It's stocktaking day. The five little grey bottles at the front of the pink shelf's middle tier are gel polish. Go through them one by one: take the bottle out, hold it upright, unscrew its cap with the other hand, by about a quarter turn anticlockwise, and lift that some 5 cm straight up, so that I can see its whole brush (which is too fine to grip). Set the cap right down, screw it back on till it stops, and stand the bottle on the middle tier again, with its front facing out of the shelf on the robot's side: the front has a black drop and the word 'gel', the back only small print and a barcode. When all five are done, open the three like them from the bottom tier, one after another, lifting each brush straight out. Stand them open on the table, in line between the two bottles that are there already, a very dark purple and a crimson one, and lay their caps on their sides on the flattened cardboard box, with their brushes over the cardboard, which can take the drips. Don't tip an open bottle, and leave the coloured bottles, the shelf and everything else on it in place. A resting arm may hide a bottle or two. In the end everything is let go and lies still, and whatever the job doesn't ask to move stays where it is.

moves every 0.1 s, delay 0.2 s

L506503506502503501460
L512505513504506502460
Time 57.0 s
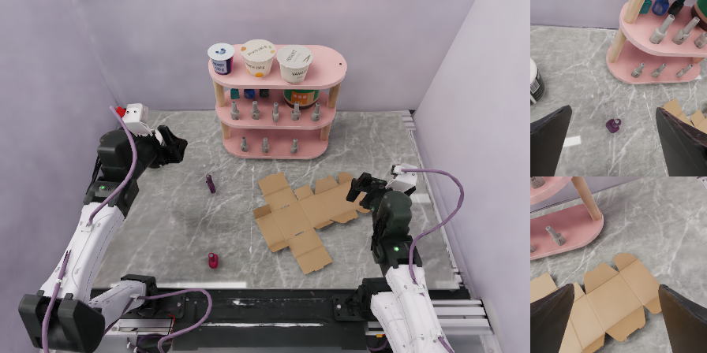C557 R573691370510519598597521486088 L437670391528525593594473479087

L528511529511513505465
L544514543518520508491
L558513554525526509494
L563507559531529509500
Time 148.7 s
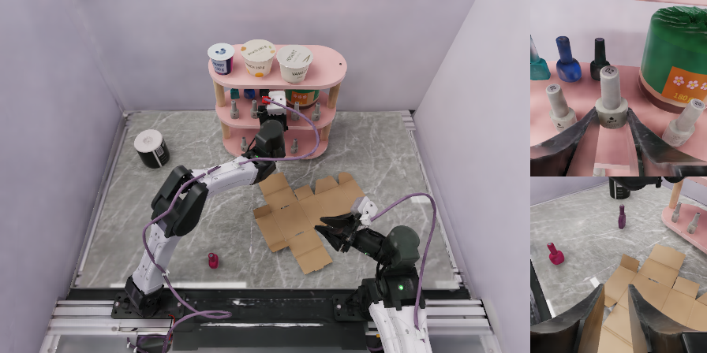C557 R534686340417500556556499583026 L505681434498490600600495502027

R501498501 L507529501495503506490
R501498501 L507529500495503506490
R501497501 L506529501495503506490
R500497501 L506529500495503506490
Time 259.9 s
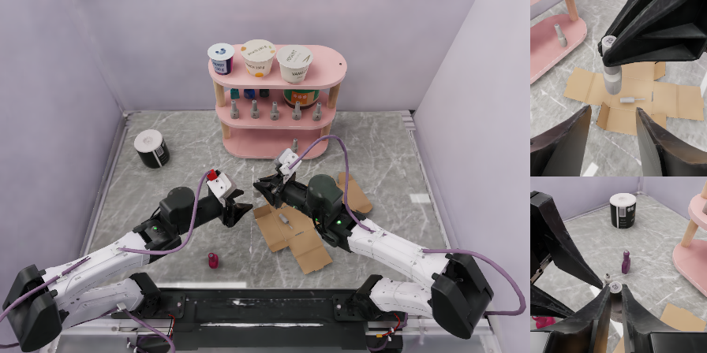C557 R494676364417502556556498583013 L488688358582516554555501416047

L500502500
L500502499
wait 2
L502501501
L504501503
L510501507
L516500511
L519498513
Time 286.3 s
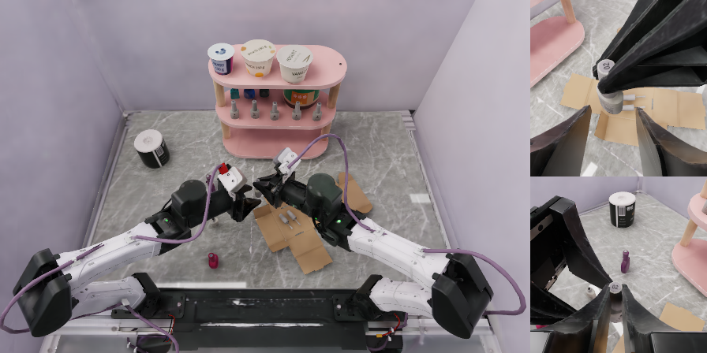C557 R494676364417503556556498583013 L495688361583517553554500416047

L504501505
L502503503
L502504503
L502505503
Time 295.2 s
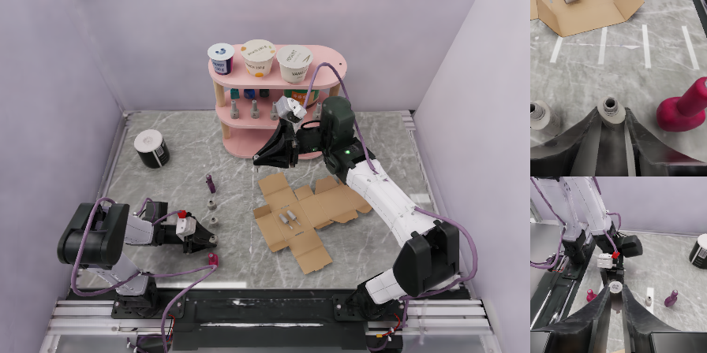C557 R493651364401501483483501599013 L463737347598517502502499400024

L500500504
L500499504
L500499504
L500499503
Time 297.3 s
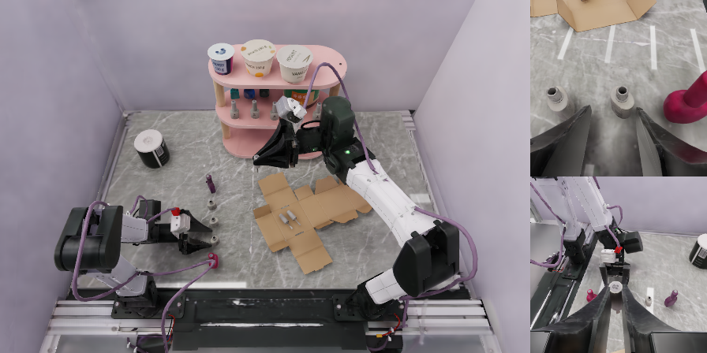C557 R493651364401501483483501599013 L459734350598517509510500400047

R515531506502514483490 L502438489494500499500
R526551509500524472490 L502442481490492498500
R535565508499530464490 L501444476488484498500
R543576507496534458490 L500442470488471497500
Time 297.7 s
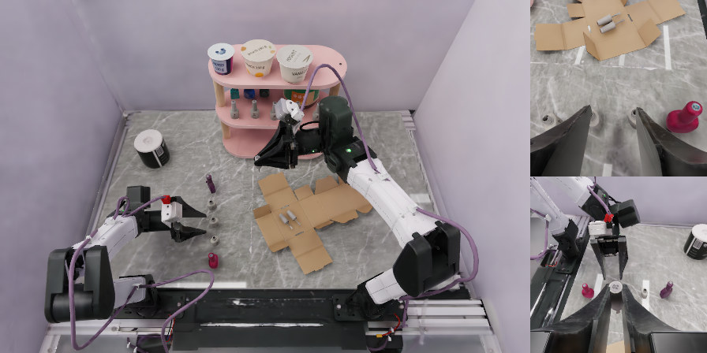C557 R494655366401509490490500600013 L457714352598517513511510401047

R547581509493536456490 L498442472487460497500
R548587508488536455490 L497457480484460496500
R549593507483537455490 L494470491482462494500
R552594507478538456490 L490489508480469495500
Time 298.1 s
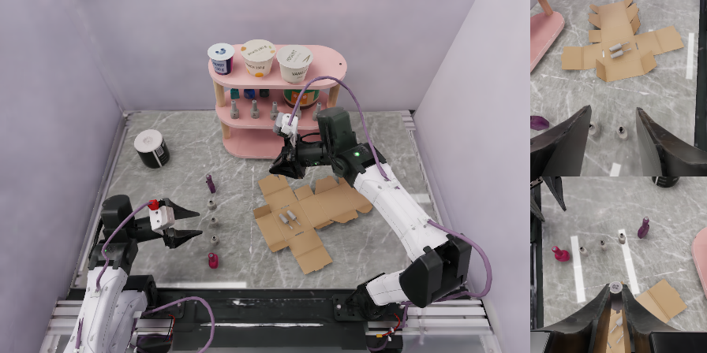C557 R505671370411541520522500598013 L458692341594514532530517406047

R552593508475539457490 L488504518482475497500
R552594508470540460490 L487507518489481499500
R552591504469539462490 L490502515494487499500
R542578502472533468490 L493499512497491500500
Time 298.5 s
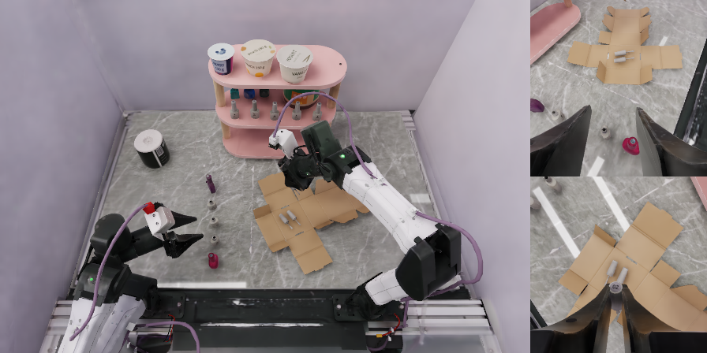C557 R517694373444576534553501585013 L459687337586515548548504412047

R533565504476527474490 L494498510499493500500
R518553506481518480490 L496497508500494500500
R510548506484512484490 L497497506500496500500
R506541503486507487490 L499497504
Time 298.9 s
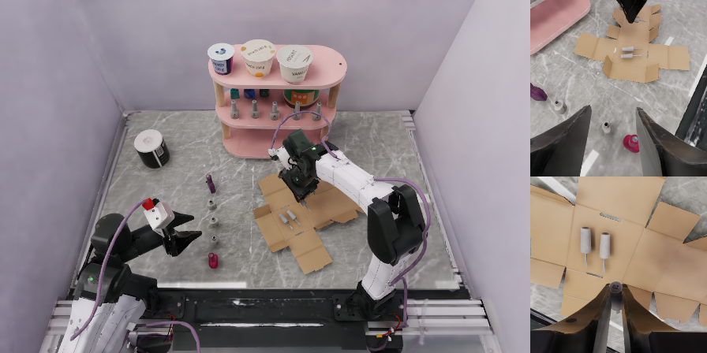C557 R527717373477595521573503568013 L457688339583517553554500416047

R504536501488505489490 L500497502
R504527498490503491490 L500498501
R504520497492503493490 L501498500
R505514495493502494490 L501498499
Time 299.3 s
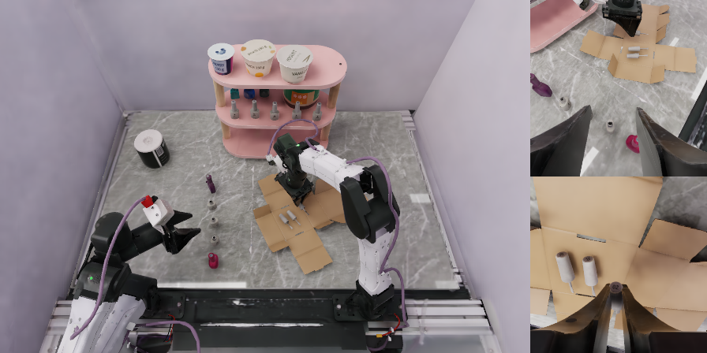C557 R527732377491599508579502561013 L456688341580518557558499418047

R506510494494502495490 L502498499
R506506493495502495490 L501498499
R507504492496502495490 L501498499
R507502492496502496490
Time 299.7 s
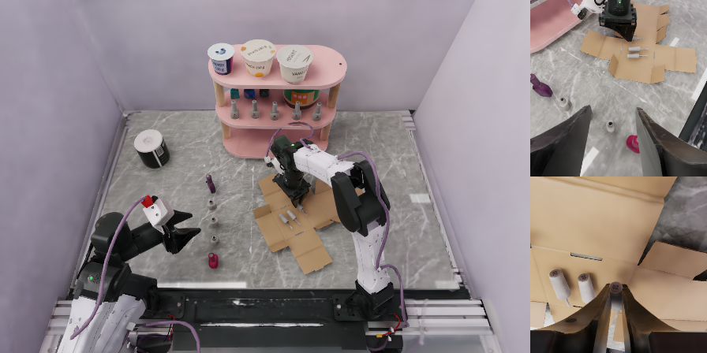C557 R527736379494600505579502561013 L456688341580518557558500418047

R507502492496502496490
R506502492496502496490
R506502492496502496490
R506502492497502497490
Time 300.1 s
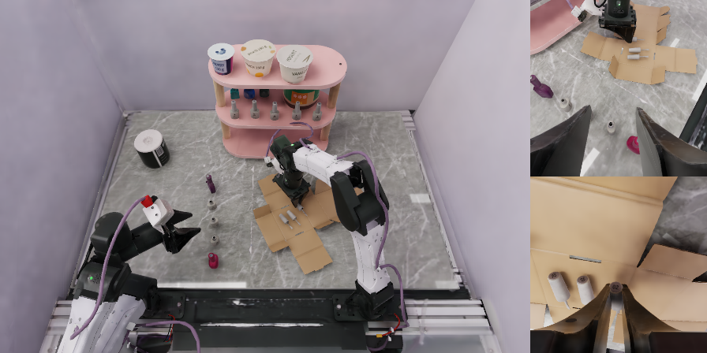C557 R527737379495600504580502560013 L456687341581517557558500418047

R505502494498501498490
R503501496
R502501497
R502501497
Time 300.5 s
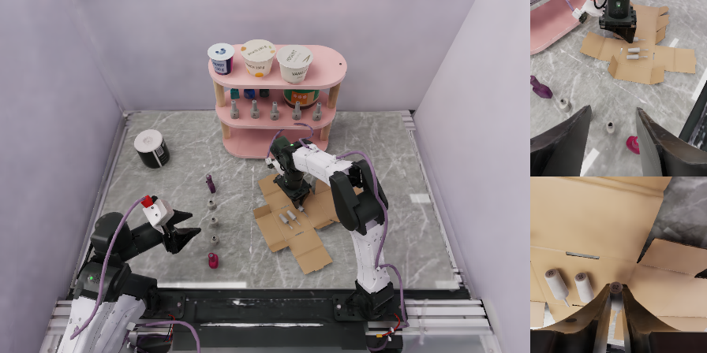C557 R528737378497600502581501559013 L456687341581517556557500418047

R501501497
R501501497
R501501497
R501501497
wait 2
R499498501
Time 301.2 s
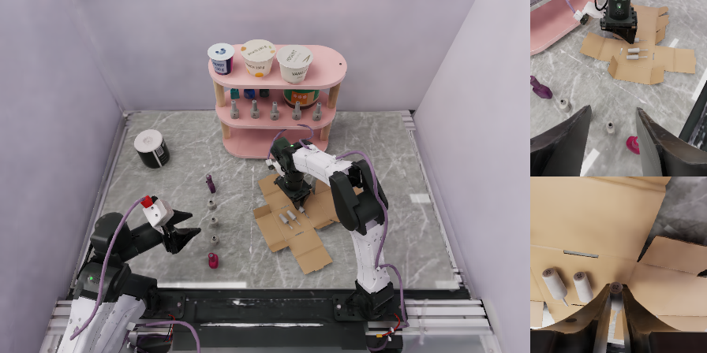C557 R528737377498600501581501559013 L456687341581517556557500418047

R499498501
R499498501
R499498501500500500514
R499497501500500500513
R499497501500500500512
R499497502
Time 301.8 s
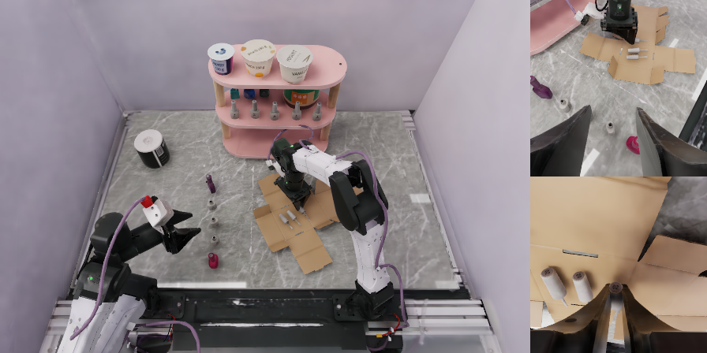C557 R528738377498600501581501559019 L456687340581517556557500418047

R500491500
R501485499
R503470496503500502500
R505455494506500504500
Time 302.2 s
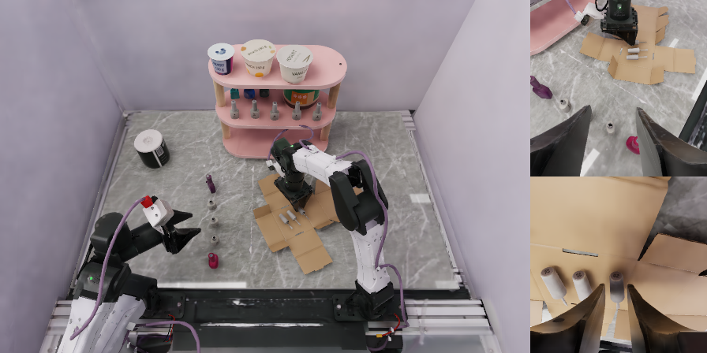C557 R529738376498600500581501559025 L456687340581517556557500418047

R509442488515500510500
R514438481521500515500
R518444475524500518500
R514449481528499520500
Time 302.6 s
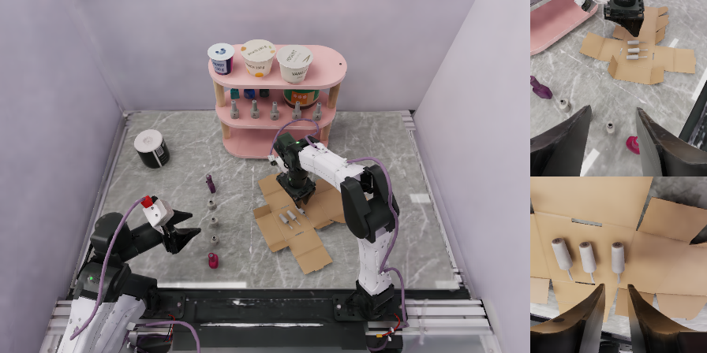C557 R531726373495600507581500559025 L456687340581517556557500418047

R506466495523499518500
R500481502517498513500
R494494509509497508500
R493504510504497505500
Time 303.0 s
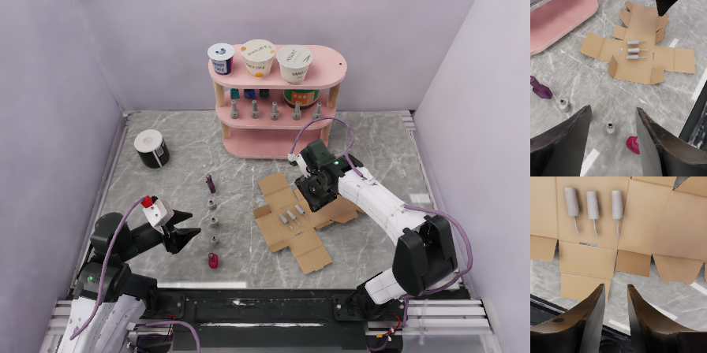C557 R537711363482594529582498558025 L456687340581517556557500418047

R494505509502498504500
R494504509502498504500
R495504509502498503500
R495504508502498503500
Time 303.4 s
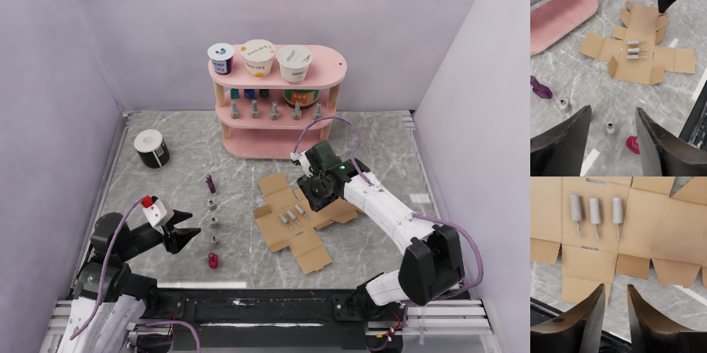C557 R537709363477591534582499558025 L456687340581517556557500418047

R495503507501498502500
R496503505
R497502503
R499502502
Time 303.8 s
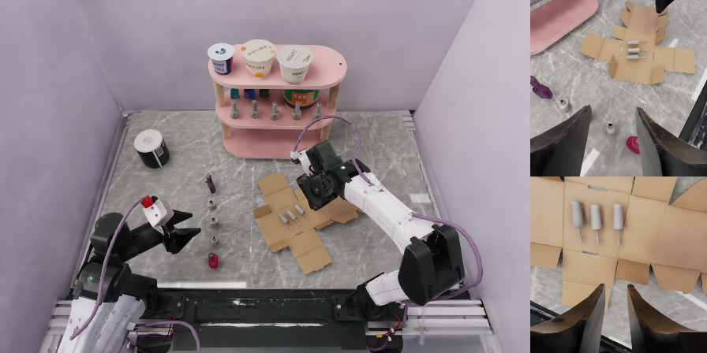C557 R536709365475590536581500559025 L456687340581517556557500418047

hold
hold
hold
hold
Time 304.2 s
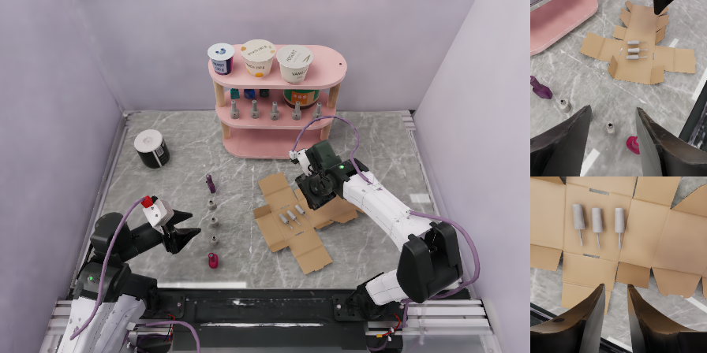C557 R536710365474590535580500560025 L456687340581517556557500418047

hold
hold
hold
hold
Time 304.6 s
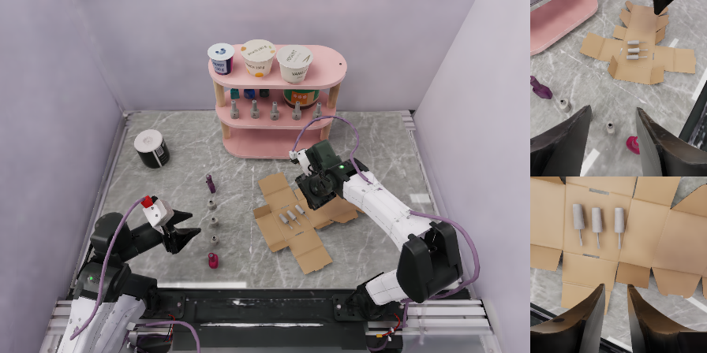C557 R536710365474590535580500560025 L456687340581517556557500418047

hold
hold
hold
hold
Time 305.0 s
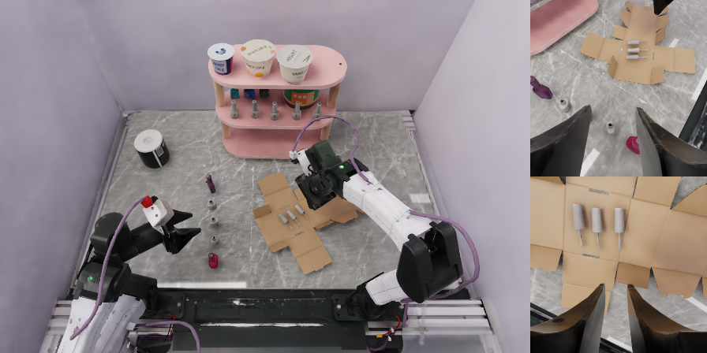C557 R536710365474590535580500560025 L456687340581517556557500418047

hold
hold
hold
hold
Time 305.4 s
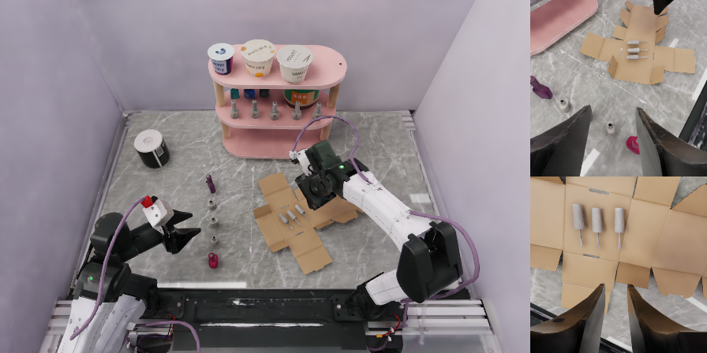C557 R536710365474590535580500560025 L456687340581517556557500418047

done
